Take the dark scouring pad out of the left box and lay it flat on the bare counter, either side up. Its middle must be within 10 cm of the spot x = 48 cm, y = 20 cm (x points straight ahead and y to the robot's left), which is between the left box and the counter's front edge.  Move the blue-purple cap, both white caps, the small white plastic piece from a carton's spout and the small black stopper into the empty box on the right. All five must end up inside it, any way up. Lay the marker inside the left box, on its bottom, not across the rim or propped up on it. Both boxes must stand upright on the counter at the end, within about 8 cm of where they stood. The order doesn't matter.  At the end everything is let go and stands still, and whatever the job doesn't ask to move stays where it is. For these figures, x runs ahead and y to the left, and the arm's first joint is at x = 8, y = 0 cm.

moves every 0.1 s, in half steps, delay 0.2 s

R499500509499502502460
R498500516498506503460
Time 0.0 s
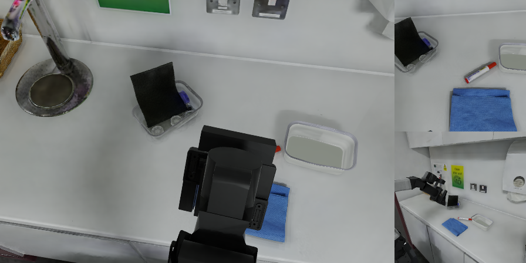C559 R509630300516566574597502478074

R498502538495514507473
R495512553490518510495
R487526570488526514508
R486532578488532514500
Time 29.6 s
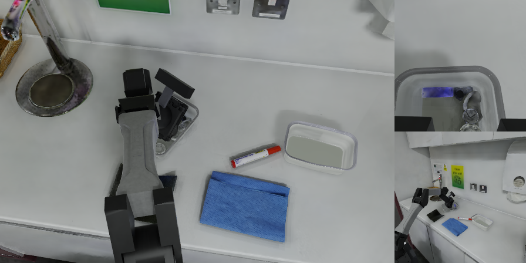C559 R482684361542577548577498436013

hold
hold
hold
R501502496
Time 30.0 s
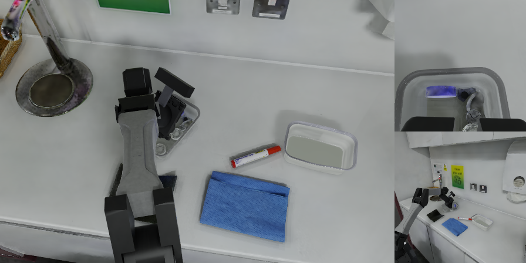C559 R481683361542576549577499436001

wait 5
R499486504504500501500
R499470509509500501500
R498432516518500503499
R497392525527500504500
R506360526533502506500
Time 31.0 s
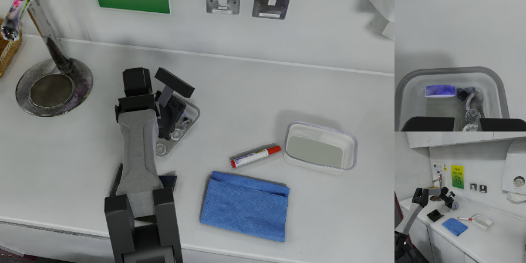C559 R481683361542577549577499436001

R516332529540502506500
R555348529535506503500
R598384521524510500500
R650434511512514496500
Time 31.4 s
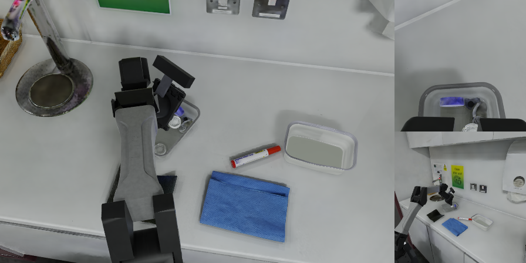C559 R481670365541571558577508436001

R675458506508514496500
R680462495506514495500
R673466488503512492499
R663468478503510492500
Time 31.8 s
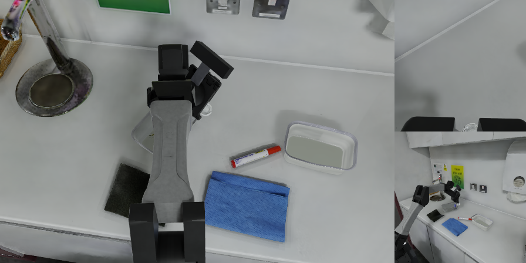C559 R505663367547567558570511430001

R659468476503508492499
R661472467503508492500
R664474459500510493500
R661476450500510493500
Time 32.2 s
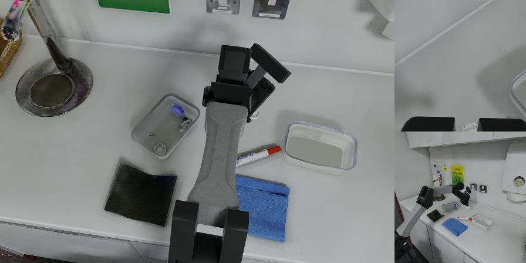C559 R534662364554566553564509423001

R659476446501510491499
R648488443499508492500
R639494439497506490499
R606528455493504495499
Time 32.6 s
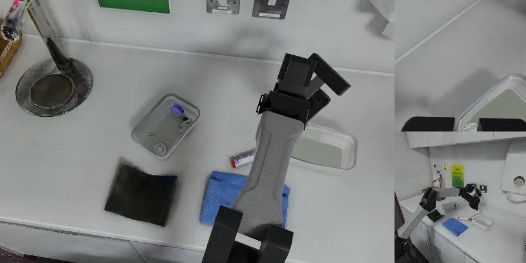C559 R561660355560564547556507418001

R576562468491502499499
R538598488485498504500
R512618496483496507500
R500596503488494506500
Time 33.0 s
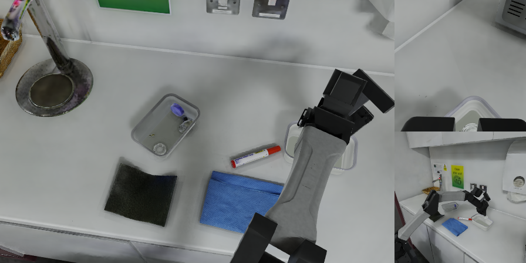C559 R580664346565564541551503414001

R500566503492496504500
R501530506
R501516506
R503506507
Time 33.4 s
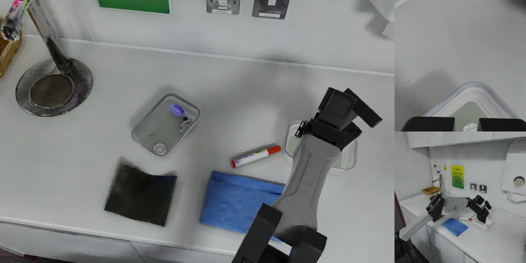C559 R580680345561570537552499415001

R504502505
R502504504501498498514
R502504504501498498513
R500504503500498500511
